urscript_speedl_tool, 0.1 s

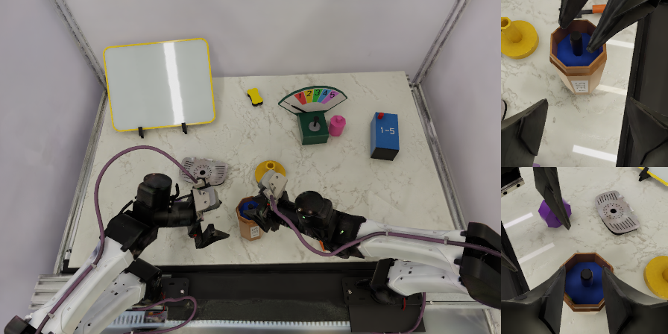R -19 785 338, -84 24 49, 51 2 86, 38. L -97 804 315, 88 42 22, 24 1 -97, 86. Camera 963, -3 87 50, 100 3 0

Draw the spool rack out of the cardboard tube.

speedl(in_tool([-0.027, 0.003, 0.012, 0.00, -0.07, 0.00]), a=5) # right
rq_move(142) # right
speedl(in_tool([0.000, 0.000, 0.000, 0.00, 0.00, 0.00]), a=5) # left
rq_move(0) # left
